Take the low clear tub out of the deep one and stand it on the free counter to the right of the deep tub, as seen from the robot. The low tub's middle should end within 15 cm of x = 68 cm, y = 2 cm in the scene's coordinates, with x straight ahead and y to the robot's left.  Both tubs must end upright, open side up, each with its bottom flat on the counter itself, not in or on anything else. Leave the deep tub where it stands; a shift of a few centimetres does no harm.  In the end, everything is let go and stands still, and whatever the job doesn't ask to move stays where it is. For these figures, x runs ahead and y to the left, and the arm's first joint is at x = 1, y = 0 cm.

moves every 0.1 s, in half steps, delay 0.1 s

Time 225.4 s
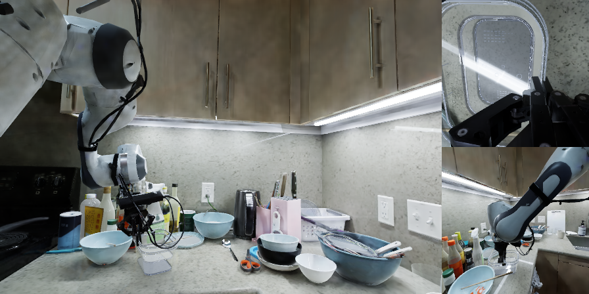C496 R428575448514599506416515447005e434454340

R506552501506498506496
R506550501509498508496
R504548500513498510496
R504546500513496513496
R505542499513496513496
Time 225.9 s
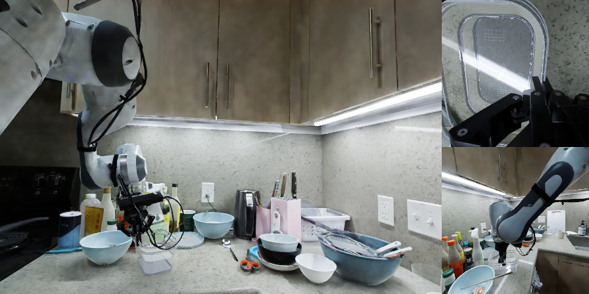C496 R427575449513599509417516447005e434453339

R505540499512496514496
R505538496512496514496
R504534493512496514496
R503538490511496516496
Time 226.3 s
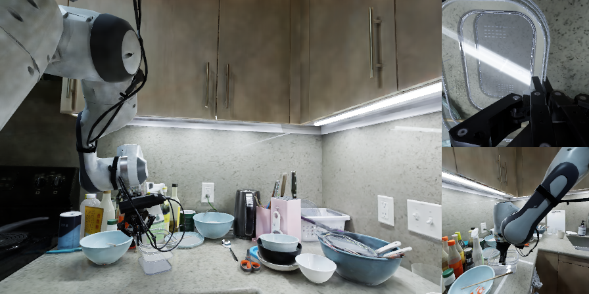C496 R428575449511598516416517448005e435452338

R504540489511494516496e525504501
R503542488513494517496
R502540485511494516496
R503538483510494515496
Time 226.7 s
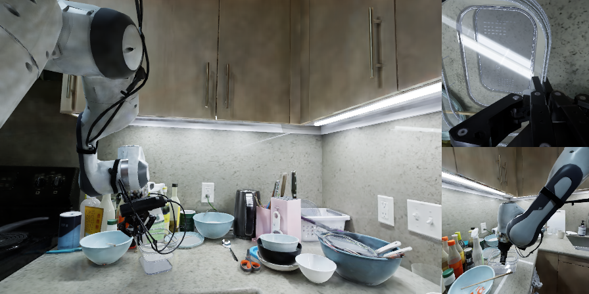C496 R428575450507597523416518448004e436451336

R503536483509496517496
R504534481507496516496
R504534481503496514496
R505534480499496509496
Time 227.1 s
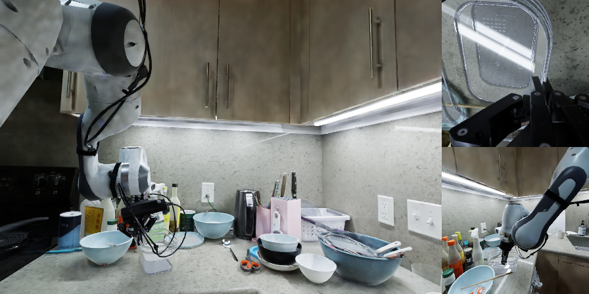C496 R428575450502596529416518448004e438450335

R505532480498498508496
R505532480496498507496
R500500500500500500496
hold
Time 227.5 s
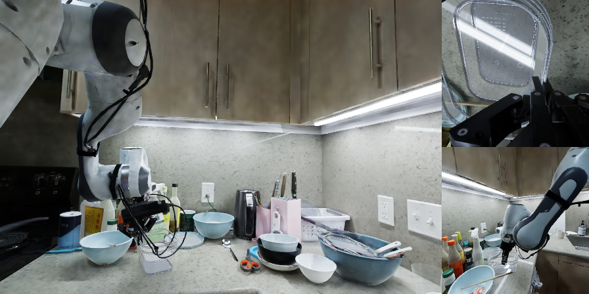C496 R427575451501595531416518448004e438450335

R500498500
R499498497
R498496496
R499494495
R499494495
R499494495
R499494495
R499494495
R499494495
R499494495
R499494495
R499494495
R499494495
R499484495
R499476495
R499462495
R499448495
R497444493
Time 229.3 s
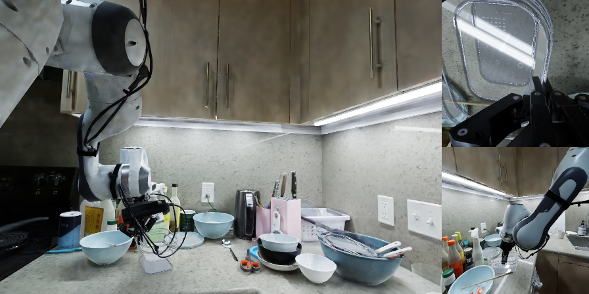C496 R428574451501595531416518448004e438450335

R497444489
R493452484
R492460481
R491466480
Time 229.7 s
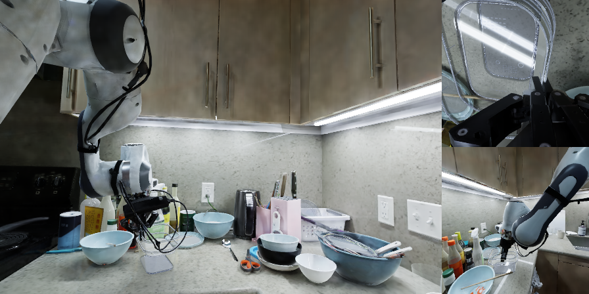C496 R428571453502595532416519449004e438449334

R490470478
R490470478
R490470478
R491472480
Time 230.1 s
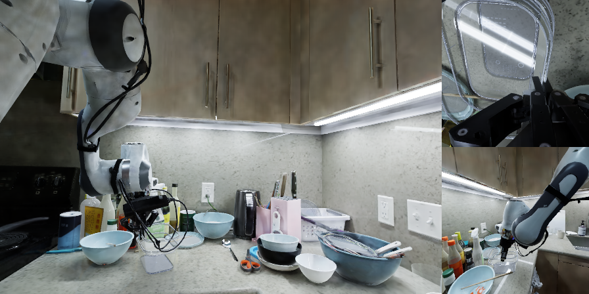C496 R428570452502595532416519449004e438449333

R494480483
R497492486
R500502488
R501506494
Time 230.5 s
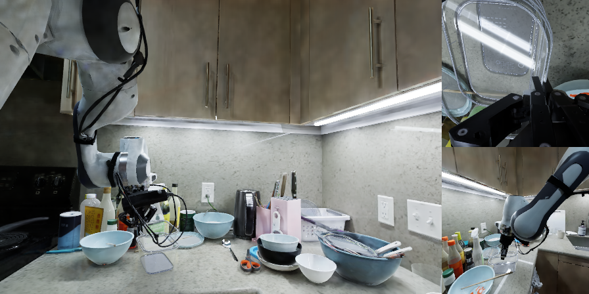C496 R427566450501595531416518448004e437447330

R501506498
R499504502
R498504503
R498504503
R498504503
R498504503
R498504503
R498504503
R498504503
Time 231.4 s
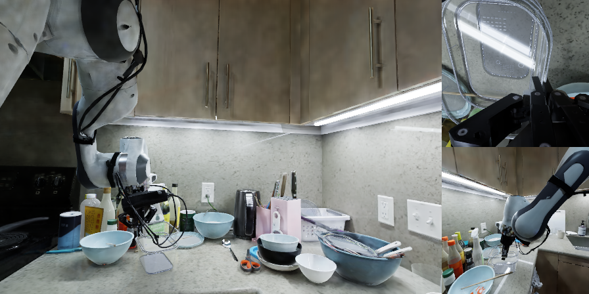C496 R427566449501595530417518448004e437446330

R500502504
R500502504
R500502504
R500502504
R500502504
hold
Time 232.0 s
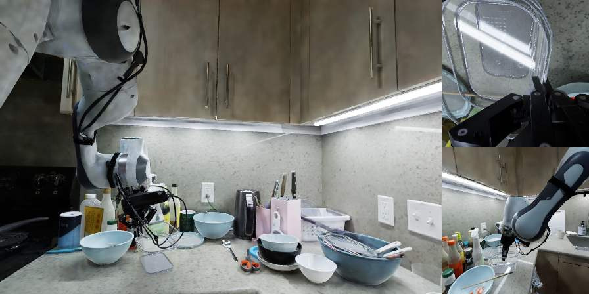C496 R427567450501595530417518448005e437446330

hold
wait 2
R501486503
R501472503
R512446500
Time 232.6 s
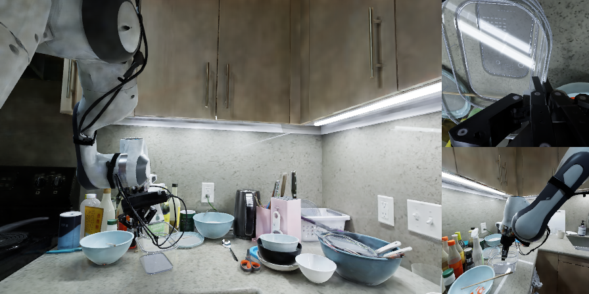C496 R427567450501595531416517448005e437446330

R522420495
R565420481
R601428467
R631452457498496496496
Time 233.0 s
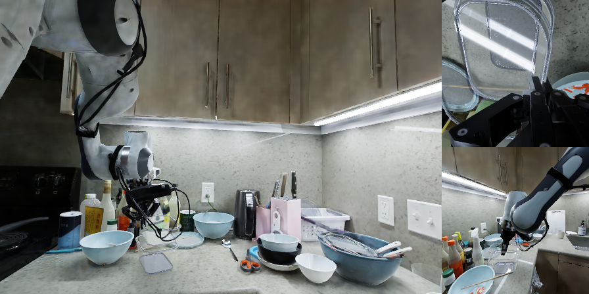C496 R431559451500595532415517449005e438445327

R643474448498496496496
R641492444496494495496
R634500443496494495496
R625506447497494498496
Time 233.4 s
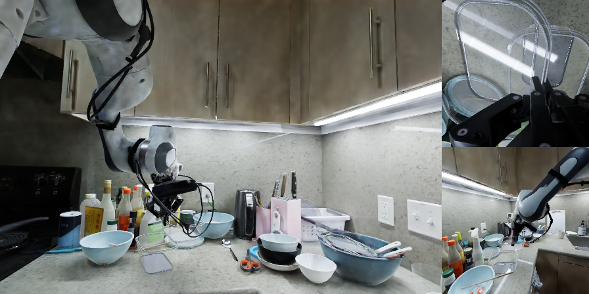C496 R456557446501595532416517449005e442443323

R621510449497494498496
R608528455498494496496
R597546463498494496496
R567568475498494499496
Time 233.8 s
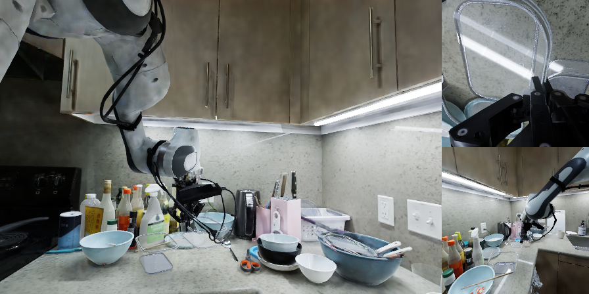C496 R473559441501595530416517449005e446443322

R543582486
R522586495
R512584500
R507572500
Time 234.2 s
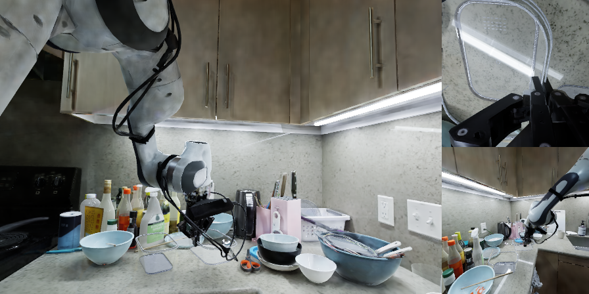C496 R479571438500596530416516448005e452447325

R506562501500496496496
R506548501501496494496
R506538501501494494496
R506528501501494494496
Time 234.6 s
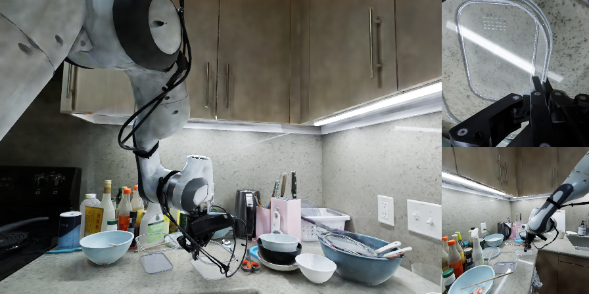C496 R479581438498595530415515449005e456451330

R506520501500494493496
R508510502500494493496
R509504501500496493496
R509504501500496493496
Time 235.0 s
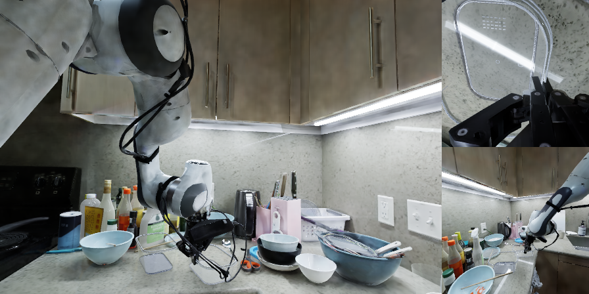C496 R479584438498595530416515448004e457453331

R509504501500496493496
R509502501500496493496
R507502500500496493496
R506502501
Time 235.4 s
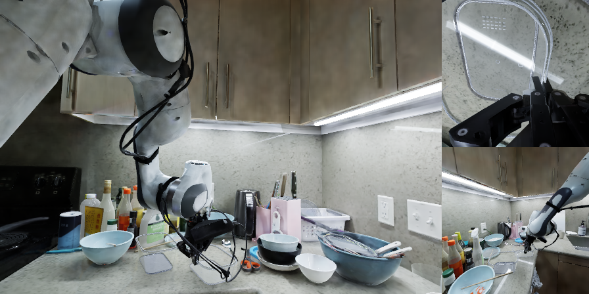C496 R480584438499595530417516447004e456453331

hold
hold
hold
hold
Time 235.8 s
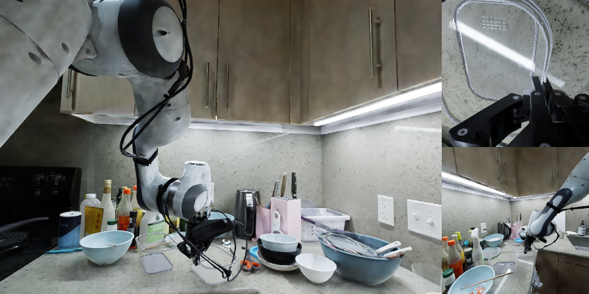C496 R480585438501595530418518446004e456453332

hold
R500498500500500500522
R500498500500500500522
R500498500500500500521
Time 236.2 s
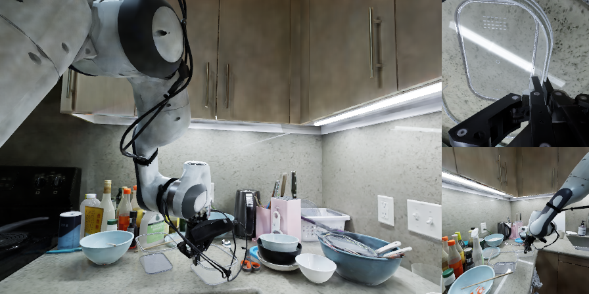C496 R480585438501595530417518447010e456453332

R498498499499500502512
hold
hold
hold
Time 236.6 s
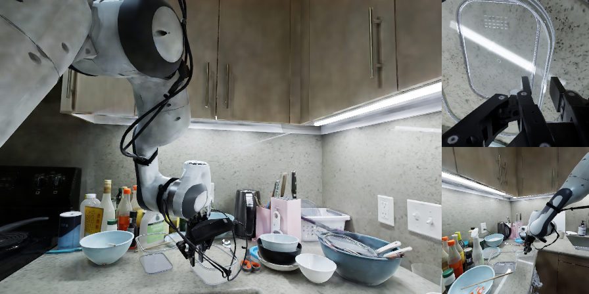C496 R480584438501595531417518447027e456453332

hold
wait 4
R498490499
R498482499
R499458497
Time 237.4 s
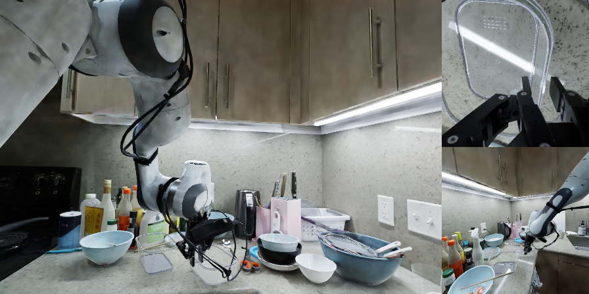C496 R480584438501595530417517447027e456453332

R499438495
R497408489
R494386483
R491382476500500500540
